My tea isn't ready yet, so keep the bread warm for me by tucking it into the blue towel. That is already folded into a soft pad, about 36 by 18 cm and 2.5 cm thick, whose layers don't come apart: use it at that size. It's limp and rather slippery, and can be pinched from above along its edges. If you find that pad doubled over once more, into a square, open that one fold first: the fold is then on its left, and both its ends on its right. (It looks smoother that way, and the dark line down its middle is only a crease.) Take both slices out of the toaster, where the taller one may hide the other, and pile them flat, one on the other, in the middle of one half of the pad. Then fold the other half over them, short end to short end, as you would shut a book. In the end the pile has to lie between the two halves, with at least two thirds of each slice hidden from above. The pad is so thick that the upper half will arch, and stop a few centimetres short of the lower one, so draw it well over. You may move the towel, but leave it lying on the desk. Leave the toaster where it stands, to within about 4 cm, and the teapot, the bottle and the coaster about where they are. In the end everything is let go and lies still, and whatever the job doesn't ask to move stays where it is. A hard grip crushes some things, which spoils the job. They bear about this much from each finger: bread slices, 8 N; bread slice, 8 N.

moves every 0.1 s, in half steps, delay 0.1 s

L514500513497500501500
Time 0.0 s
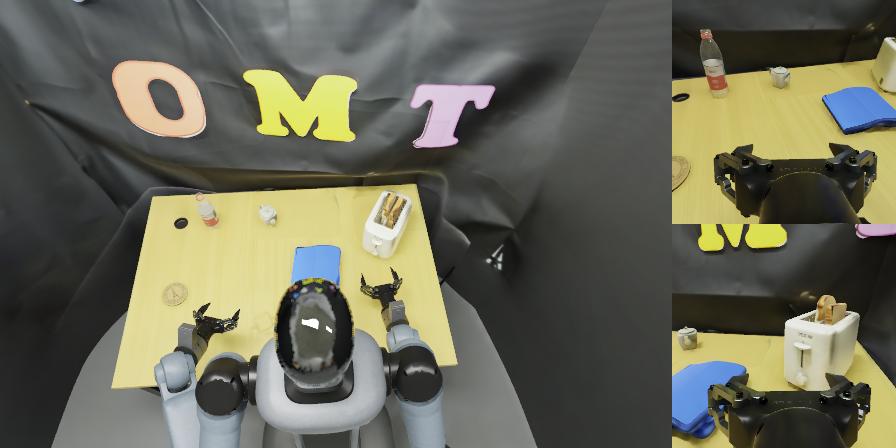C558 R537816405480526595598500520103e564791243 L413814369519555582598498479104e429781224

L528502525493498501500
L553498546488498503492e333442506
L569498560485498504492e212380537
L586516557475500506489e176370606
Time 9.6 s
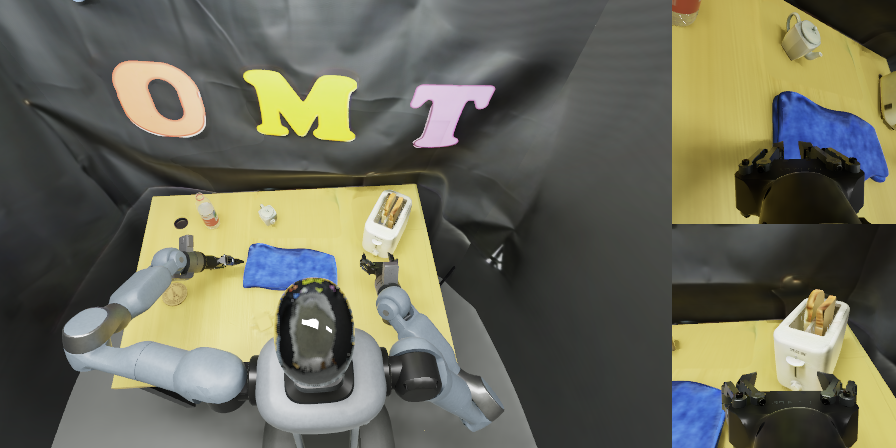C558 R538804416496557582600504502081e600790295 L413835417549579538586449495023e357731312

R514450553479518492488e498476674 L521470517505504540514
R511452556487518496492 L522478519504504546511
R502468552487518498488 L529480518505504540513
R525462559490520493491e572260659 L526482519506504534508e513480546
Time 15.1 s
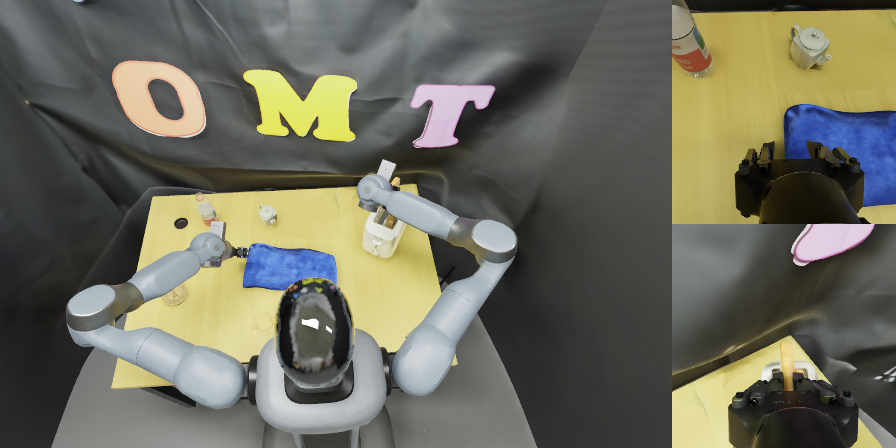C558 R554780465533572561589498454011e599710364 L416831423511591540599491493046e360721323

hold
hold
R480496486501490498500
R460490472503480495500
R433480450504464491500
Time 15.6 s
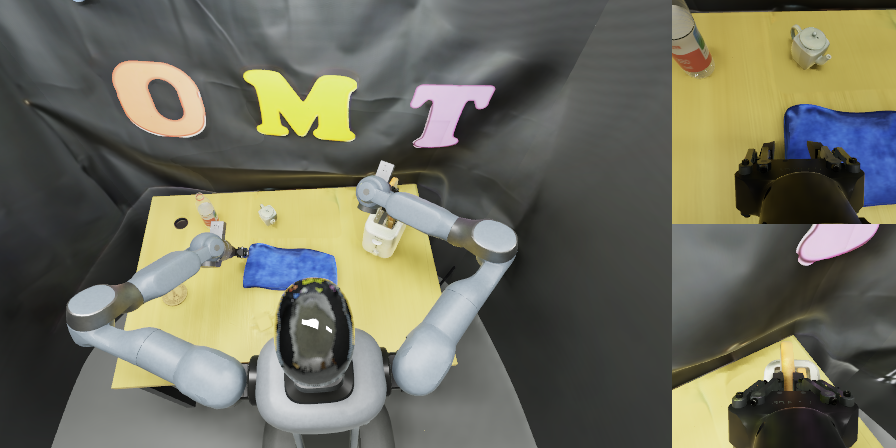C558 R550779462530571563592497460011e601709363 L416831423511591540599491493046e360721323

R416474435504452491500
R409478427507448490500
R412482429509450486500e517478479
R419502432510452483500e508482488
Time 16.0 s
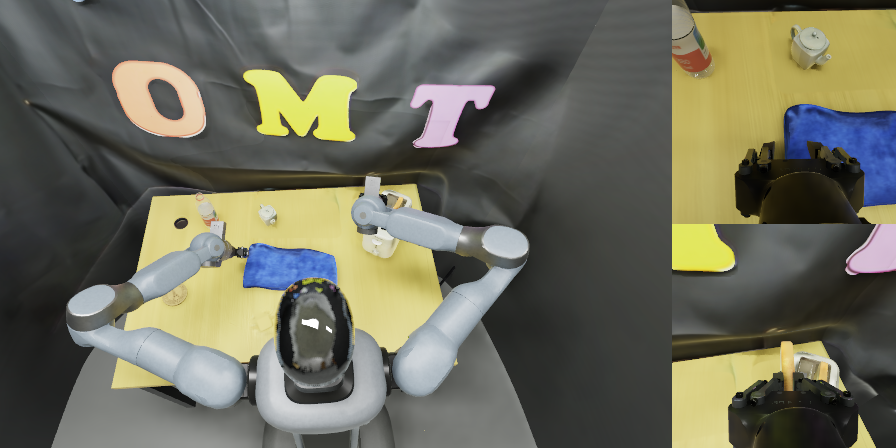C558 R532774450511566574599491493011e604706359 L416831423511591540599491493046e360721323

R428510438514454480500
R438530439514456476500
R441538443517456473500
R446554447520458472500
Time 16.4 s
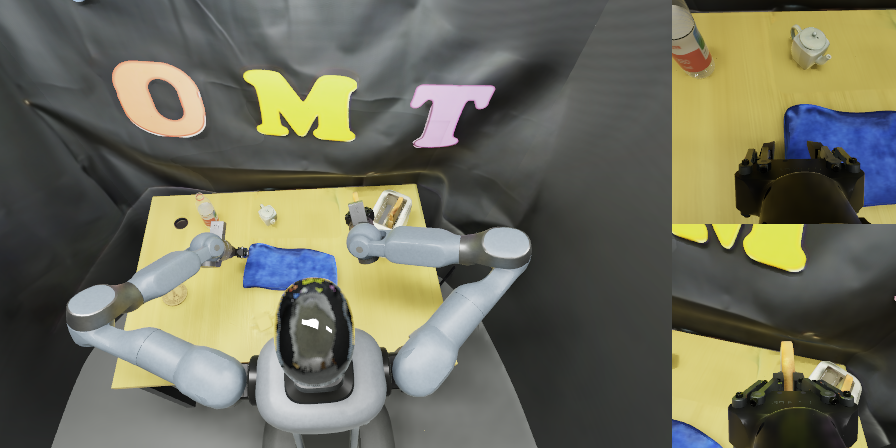C558 R518777440496555584594473521011e604706359 L416831423511591540599491493046e360721323

R450564447521460470500
R455574450522462468500
R459574451524462469500e475546530
R461578452524462469500e475554528
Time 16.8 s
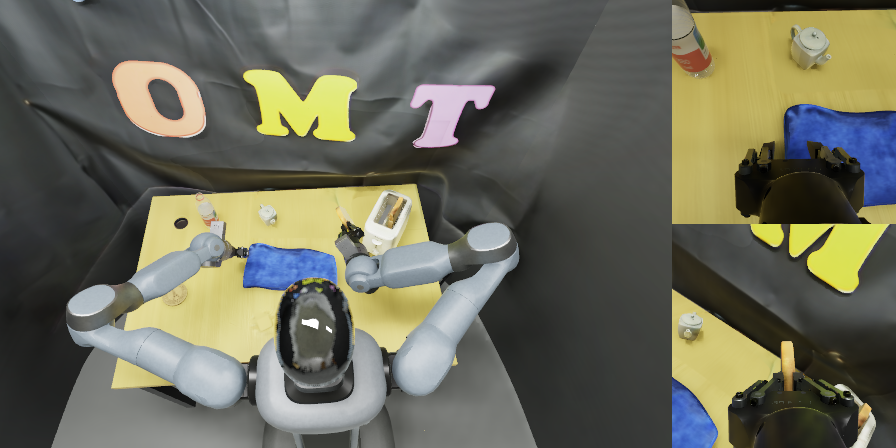C558 R507788432482540590576448539011e599711365 L416831423511591540599491493046e360721323

R464580454524462469500
R463578458525462467500
R467574462527464466500
R465574461527464466500e467558522
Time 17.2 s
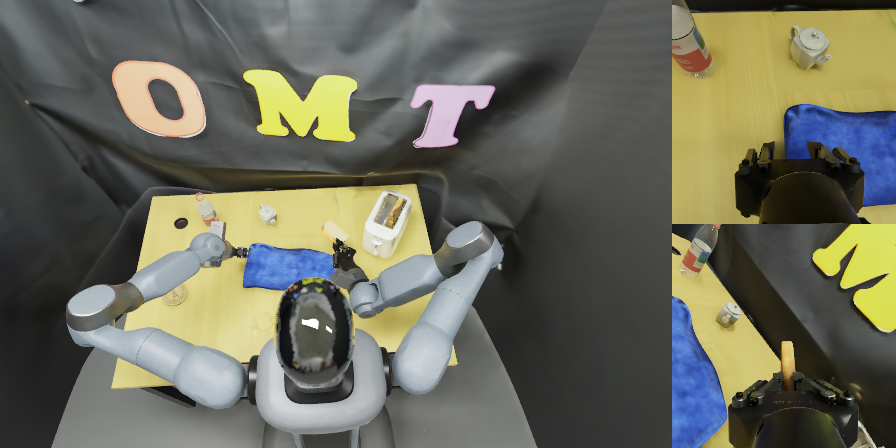C558 R498801422464529589550426544011e592721371 L416831423511591540599491493046e360721323

R467576462527464466500e478564514
R469578463526464468500
R466576464526464468500
R469570472525468472500e470544512
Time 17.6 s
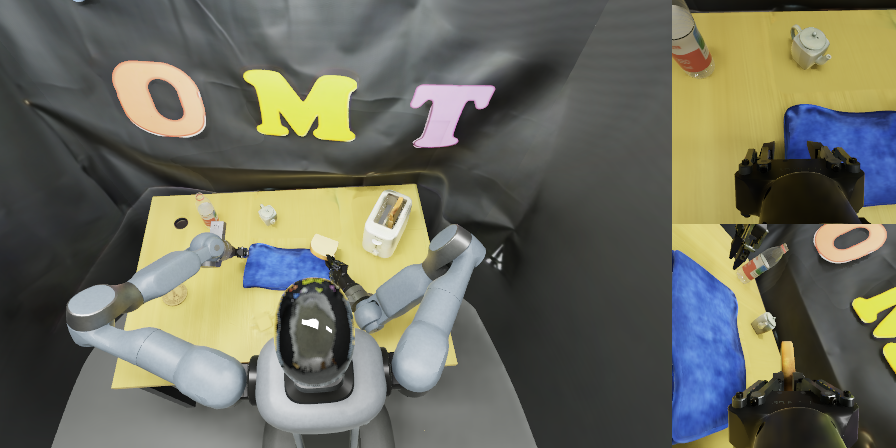C558 R489815414446522581520410537011e585731375 L416831423511591540599491493046e360721323

R474566476521472475500e480548504
R489562486515484483500
R493554492510490489500
R497544496505494494500
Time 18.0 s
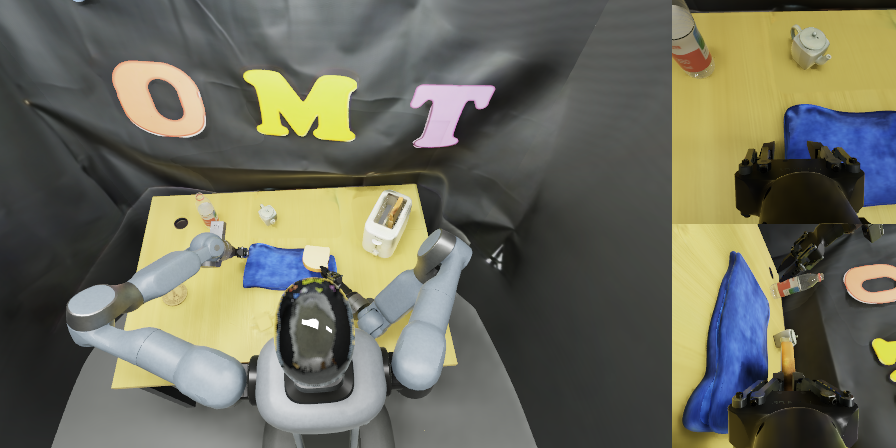C558 R484827409437520575504404529011e580739376 L416831423511591540599491493046e360721323

R499534502e507532490
R501524503e516530485
R506518505
R505508504
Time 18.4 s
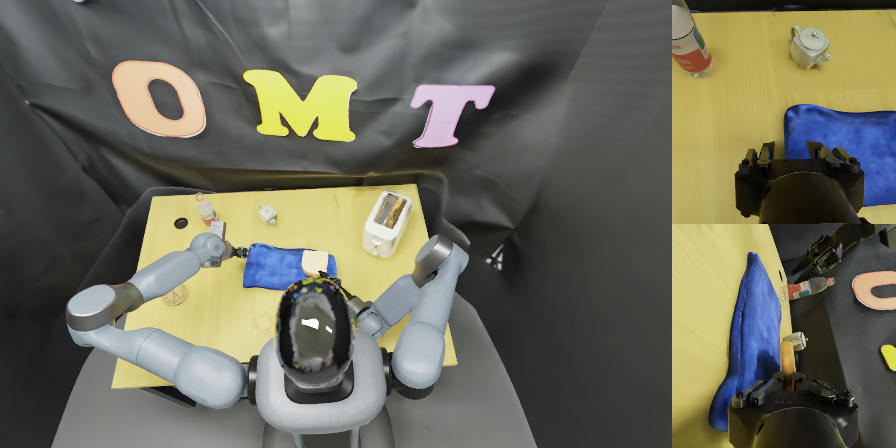C558 R484832409436521574502404528011e579744375 L416831423511591540599491493046e360721323

R503502504
hold
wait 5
R502500501500500500505
R502500501500500500505
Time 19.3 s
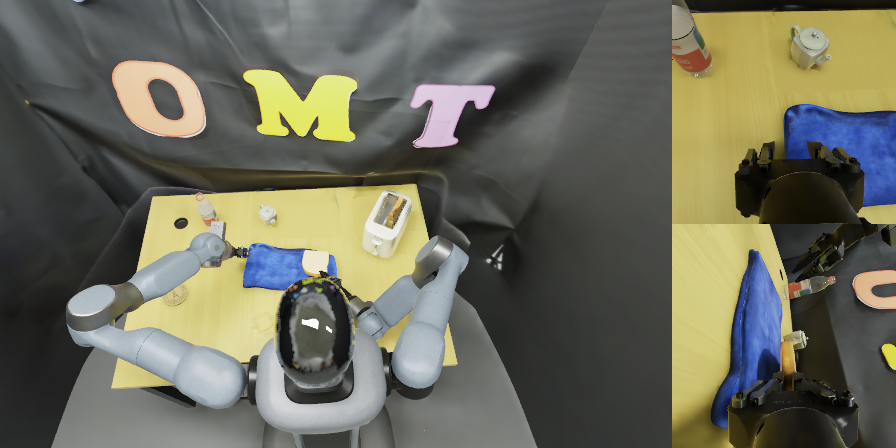C558 R484833409436520574502404528011e580744375 L416831423511591540599491493046e360721323

R500500500500500500518
R501500498500500500516
R500500473500500500511e517518488
R497500447e523530480
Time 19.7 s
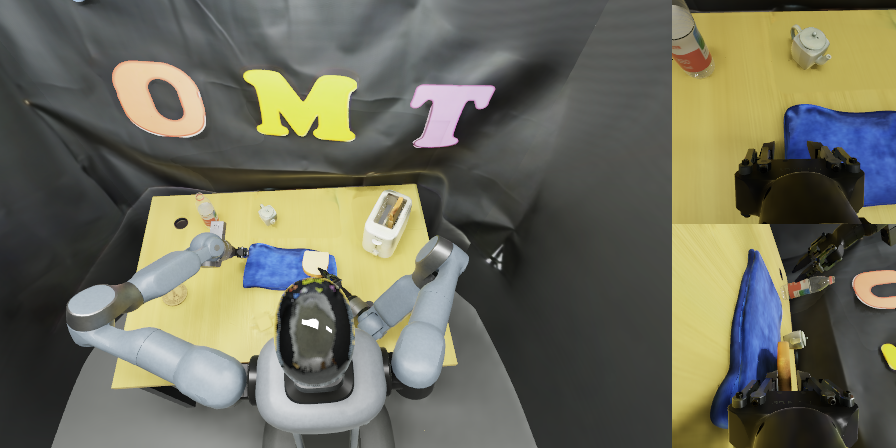C558 R484832408437519575502404527029e581745374 L416831423511591540599491493046e360721323

R499500437495502502500
R500492445493506505500
R516476477483520512500
R529464499473530518500e560506462
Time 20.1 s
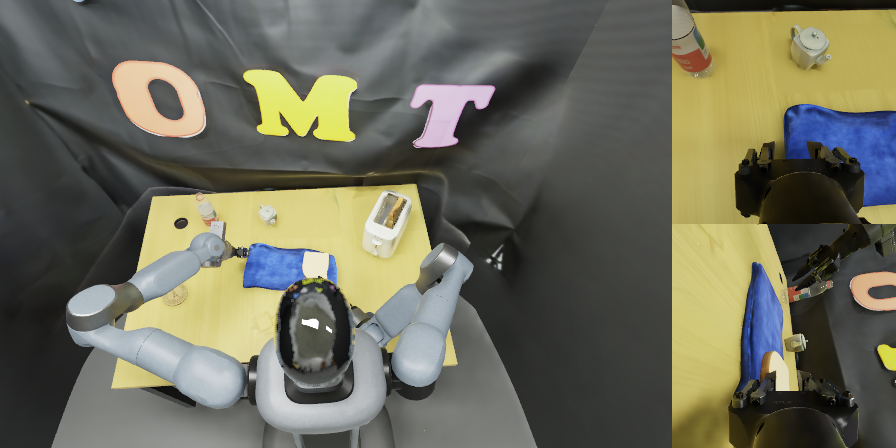C558 R486831399441522578507406533029e587749370 L416831423511591540599491493046e360721323

R534448516471534524500e569498458
R538450518468536525500
R535446519467536526500
R535446519467536526500
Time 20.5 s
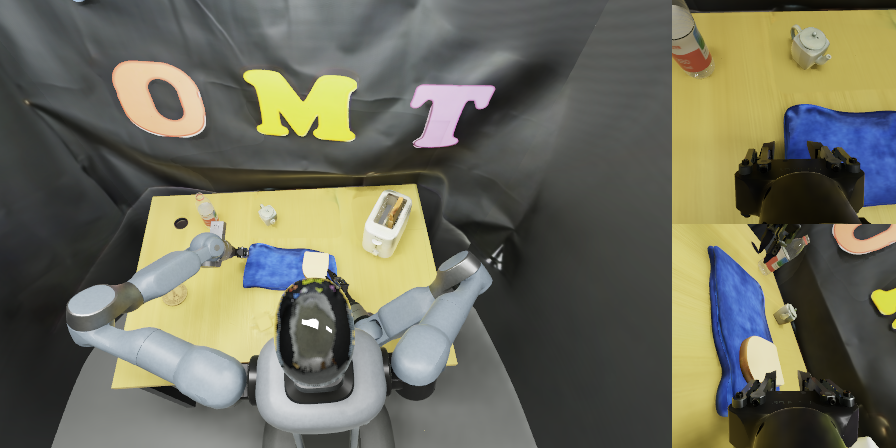C558 R495822404459532585532418547029e598748363 L416831423511591540599491493046e360721323

R533444520470536525500
R532442522472536526500
R533442523472538526500
R534442525473538525500
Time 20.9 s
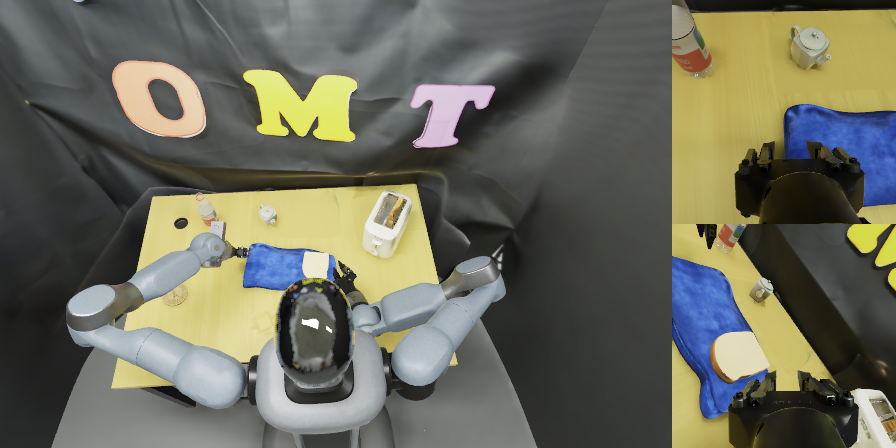C558 R505813409477546585559437551029e605745357 L416831423511591540599491493046e360721323

R535442528474536525500
R538446532476536526500
R543448536479540525500e512460499
R545450540482540524500e507456503
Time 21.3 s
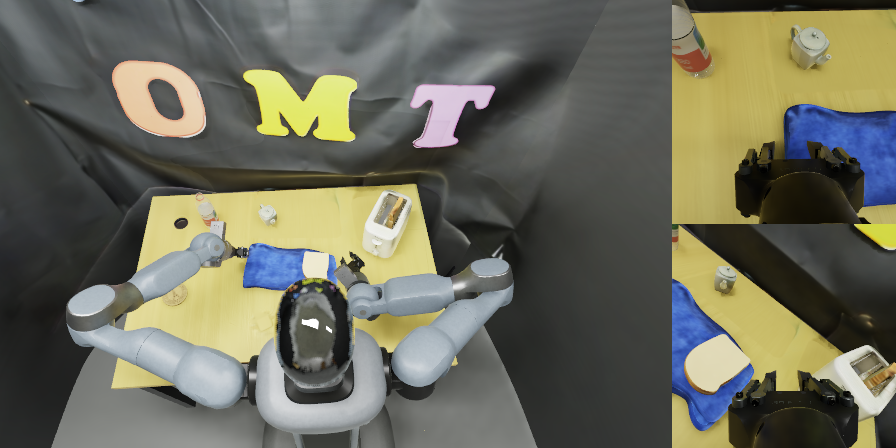C558 R514805414490560579581459541029e609741355 L416831423511591540599491493046e360721323

R551452547485540522500
R555458551485542522500
R558466555490544522500
R563468559492546521500
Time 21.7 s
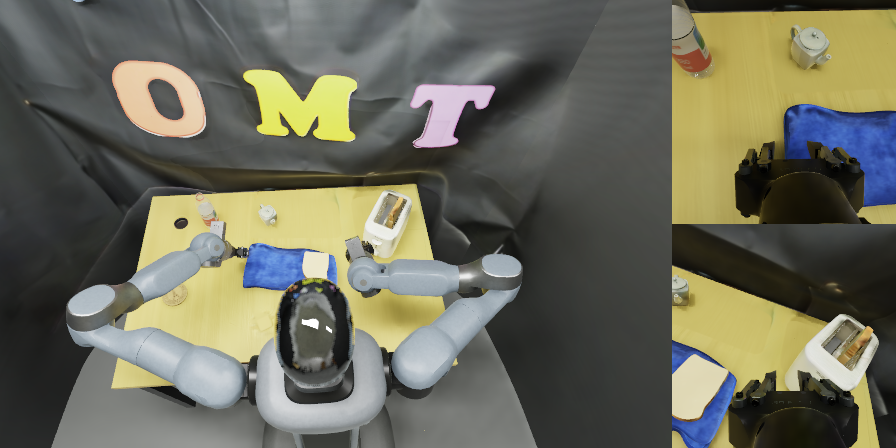C558 R525797423503568573595476518029e610734354 L416831423511591540599491493046e360721323

R569478560495548520500e500474504
R572478568500550518500e497472507
R579488571502552514500
R578492573502552514500
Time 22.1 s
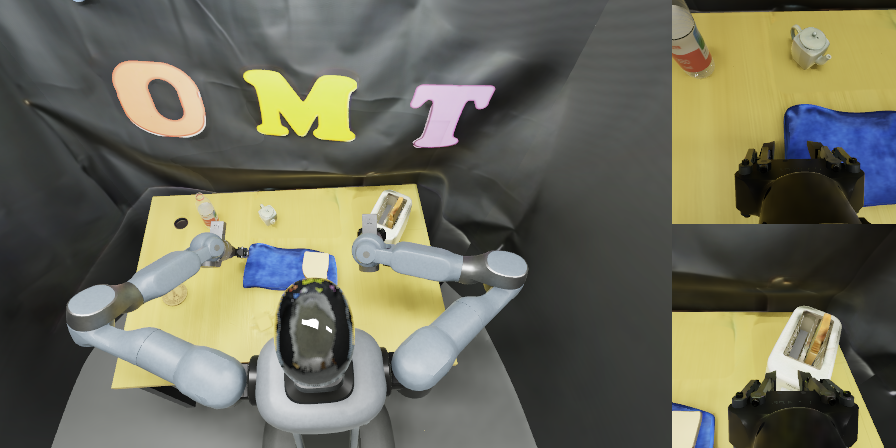C558 R540794435519571568598489484029e610731355 L416831423511591540599491493046e360721323

R564494564502544514500
R556496554501538512500e488478516
R540498537501528507500e489468514
R527492531503518504500
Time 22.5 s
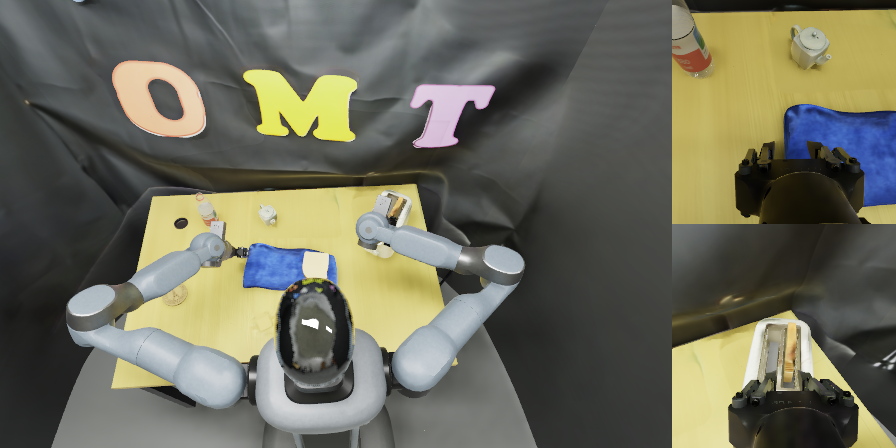C558 R552793445531572562590497458029e608729357 L416831423511591540599491493046e360721323

R511498514501508503500
R502502505
R496500500
R496500500
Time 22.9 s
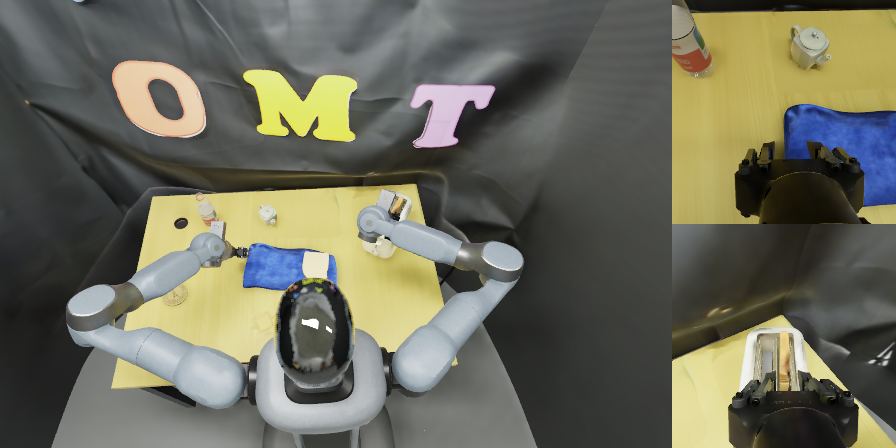C558 R554793447533572561589498454029e608727358 L416831423511591540599491493046e360721323

R496500500
R496500500
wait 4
R509522518500496500500
R520544536500492500500
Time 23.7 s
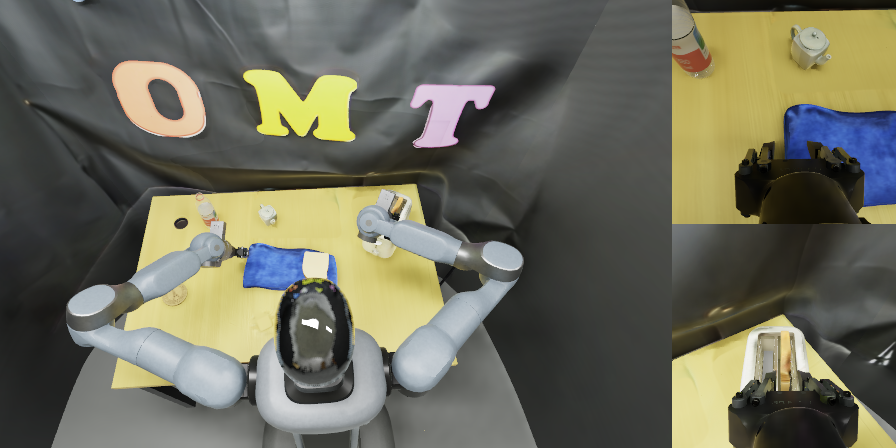C558 R553794449531572562590499456029e608728358 L416831423511591540599491493046e360721323

R531548533498494499500
R529536523e504492497
R519528520e498488504
R516526521
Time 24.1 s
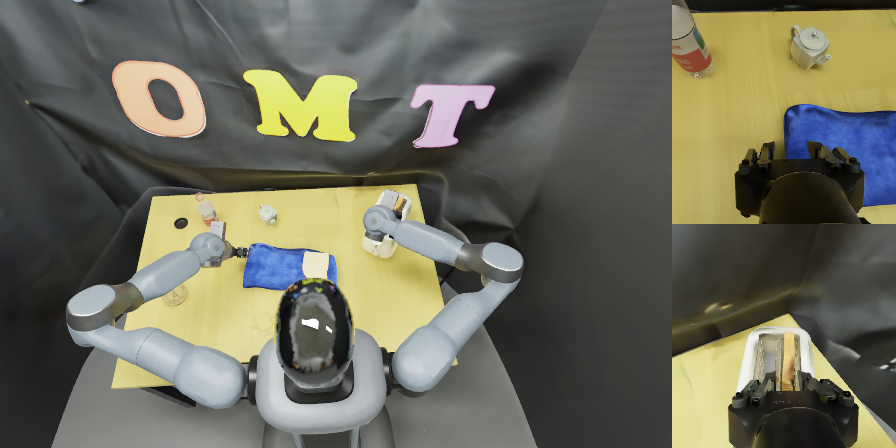C558 R557802454529573562591499459029e608728358 L416831423511591540599491493046e360721323

R513524519
R512526517501498498495
R512526517499498497495
R507518508498500499495
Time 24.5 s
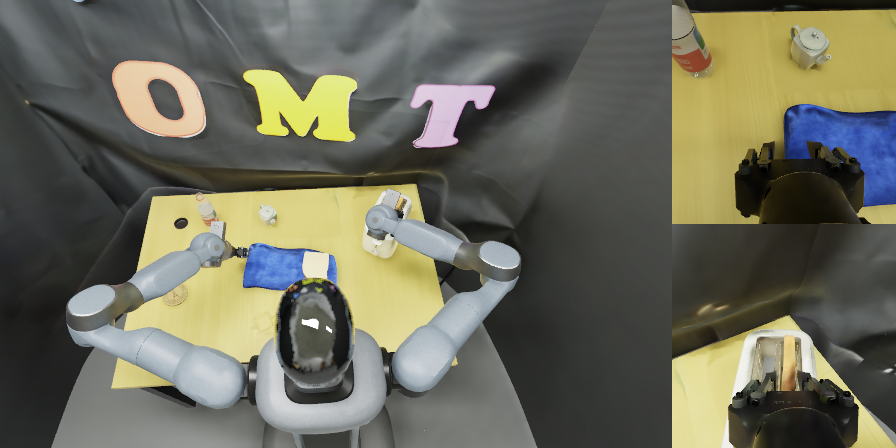C558 R559806458529572563591499459026e607729358 L416831423511591540599491493046e360721323

R505506503500500500495
R503504499500500500495e499492502
R504502497498500499495e499492502
R503500499498500499495
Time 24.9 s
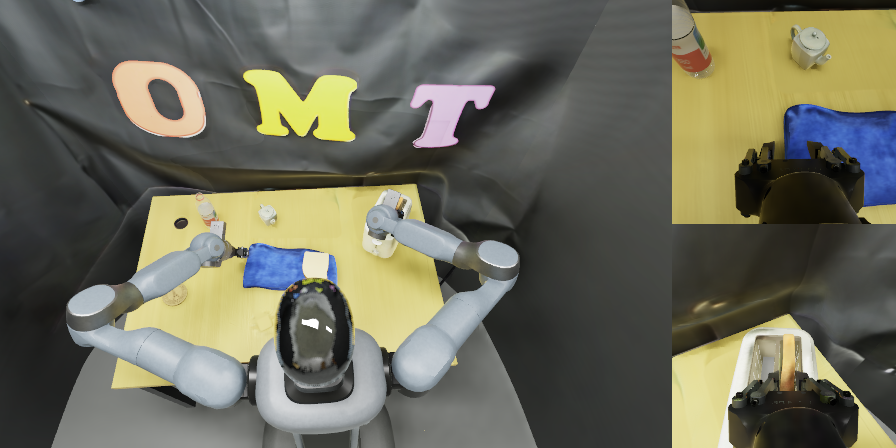C558 R559807459529573562591499459021e607729359 L416831423511591540599491493046e360721323

R500500500500500500495
R501502498501500498495
R501502498500500500495
R498502499500500500495
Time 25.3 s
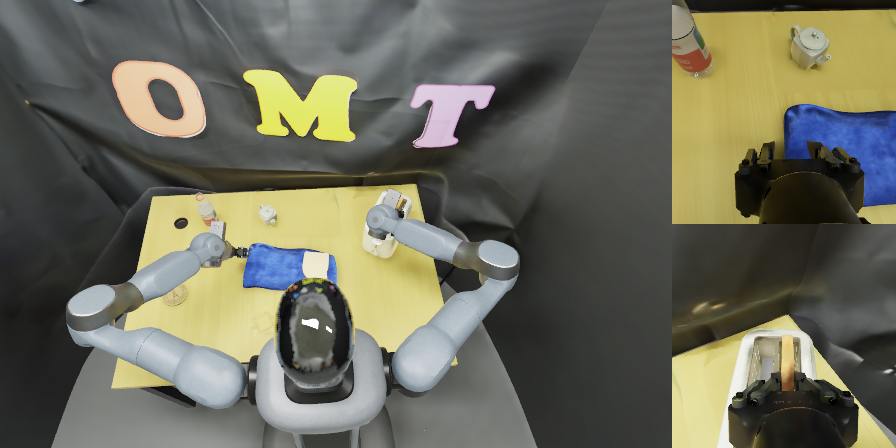C558 R560807459529572563591498459015e607728359 L416831423511591540599491493046e360721323

R498500499500500500495
hold
hold
hold
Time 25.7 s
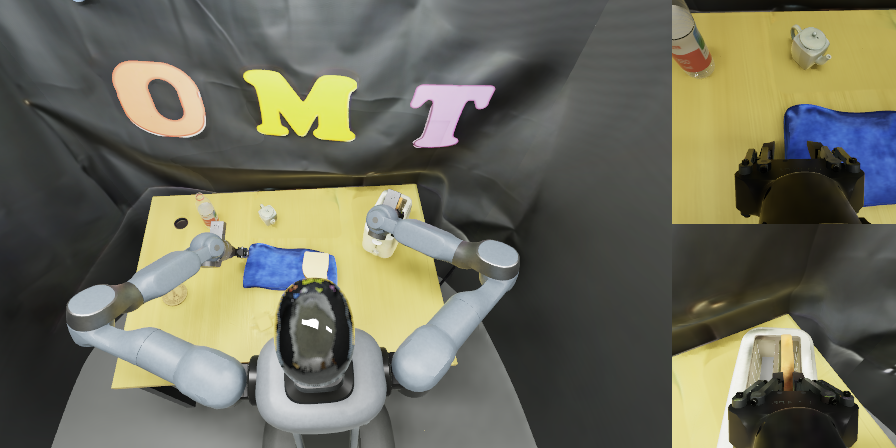C558 R559807459529572563591499459011e607728359 L416831423511591540599491493046e360721323

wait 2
R500468500
R500436500
R500414504
R503416504
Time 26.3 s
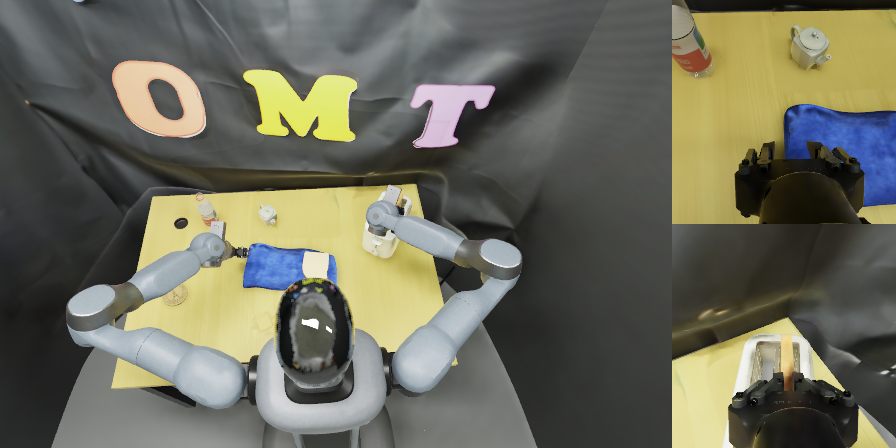C558 R559797459529572562591498459011e608725358 L416831423511591540599491493046e360721323

R501418503
R501416503
R501448503
R504480502e501484498
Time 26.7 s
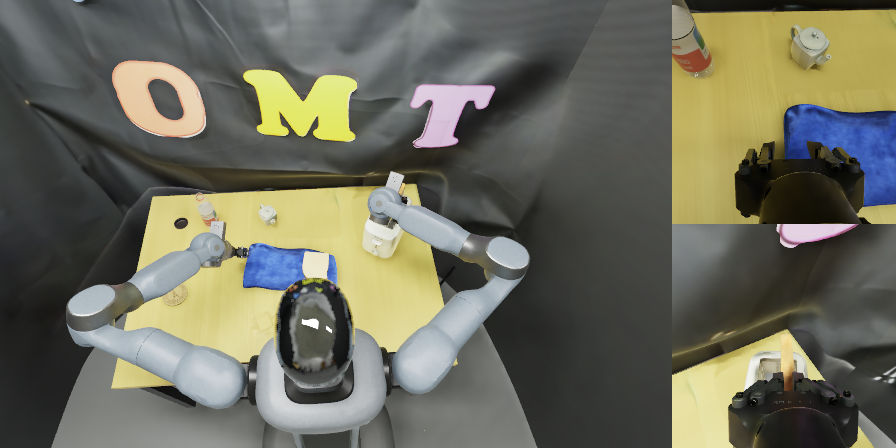C558 R559782459529572563591499459011e608720357 L416831423511591540599491493046e360721323

R505502498e501490498
R504498500
hold
hold
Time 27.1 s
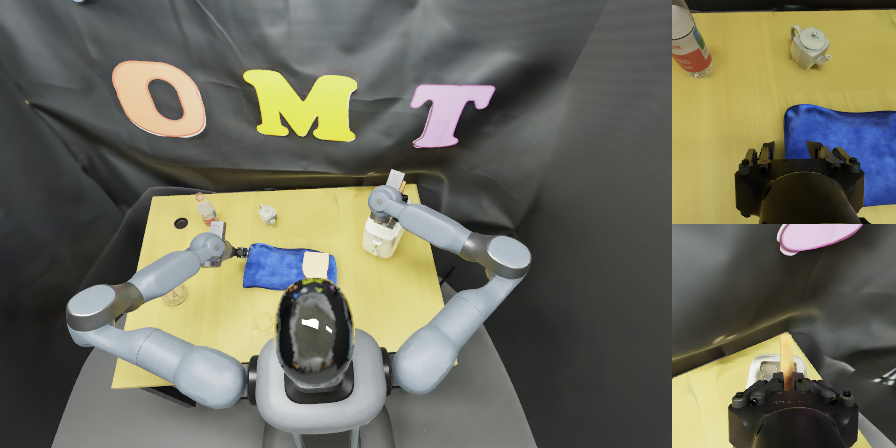C558 R559783459529572563591498459011e609718357 L416831423511591540599491493046e360721323

hold
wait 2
R481496489501492498500
R462490477502482496500
R431480460503468493500
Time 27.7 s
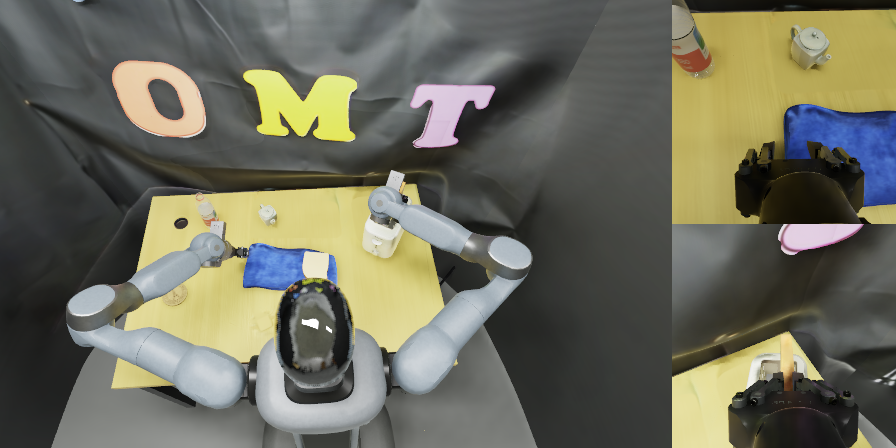C558 R556782457526572565593498464011e609718356 L416831423511591540599491493046e360721323

R412476449507460490500
R402478442508456488500
R407482440506456487500e503478493
R415492446510458485500e499482497
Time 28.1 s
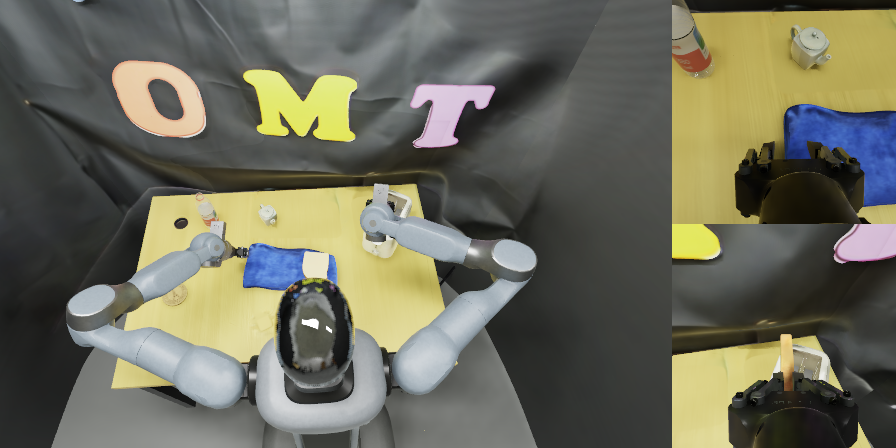C558 R538778447512567573599492492011e610717355 L416831423511591540599491493046e360721323

R424502450514458480500
R430522451515458478500
R432530452516460477500
R440542453517462473500
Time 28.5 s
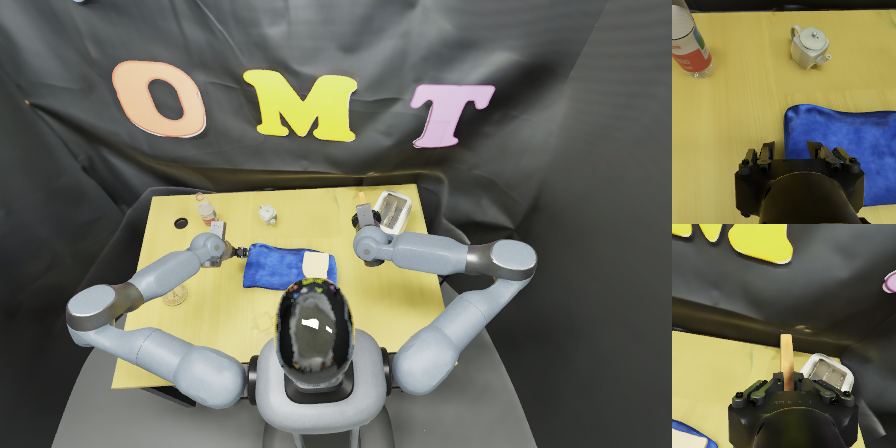C558 R524779439499556583596476517011e610716355 L416831423511591540599491493046e360721323

R444546455520462472500
R452556457520462472500
R453562460521464470500
R456566461524464469500
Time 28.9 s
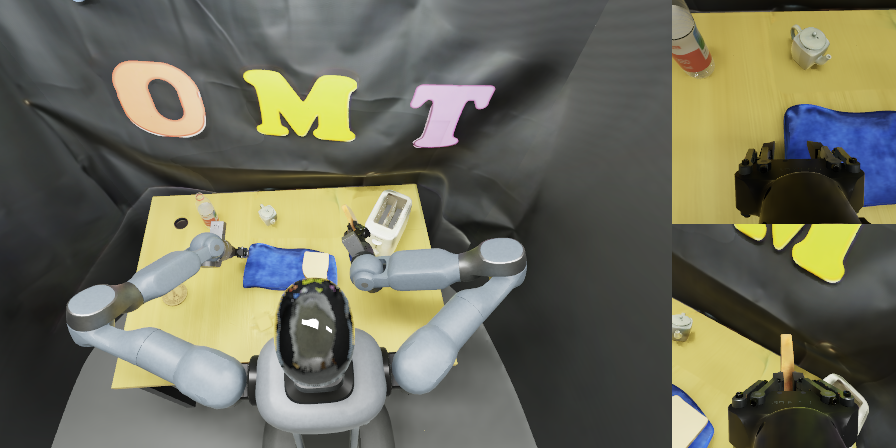C558 R513787432486542590581453535011e607720359 L416831423511591540599491493046e360721323

R456566461524464469500
R463568462524466469500
R463564467525466467500e479548516
R464566469525466467500e480548515
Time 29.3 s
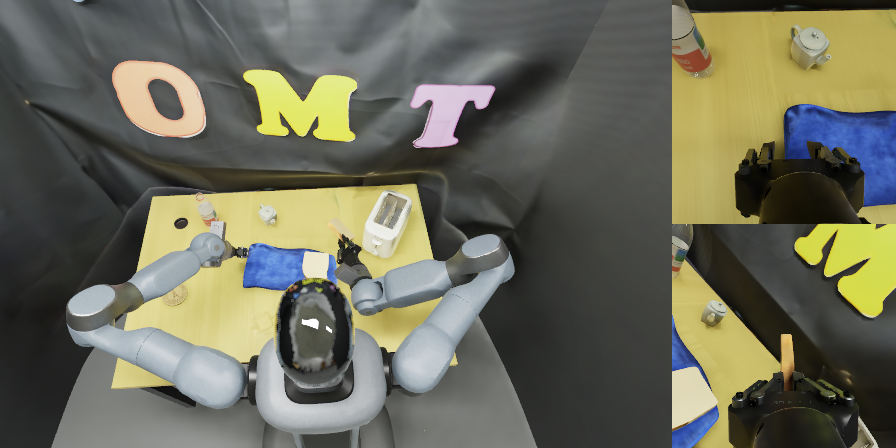C558 R503797425470529591558430541011e601726364 L416831423511591540599491493046e360721323

R464566469525466470500
R464566469526466468500
R466564470526466468500
R463562471526466468500e465530521
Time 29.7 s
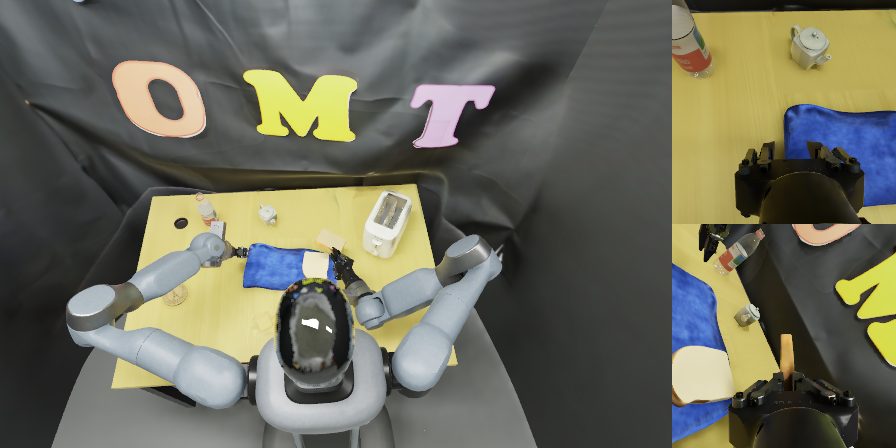C558 R495809418453520586531413538011e595733368 L416831423511591540599491493046e360721323

R464562474528466469500e465530517
R471560477522472473500
R477558482518478477500
R483550490513484486500
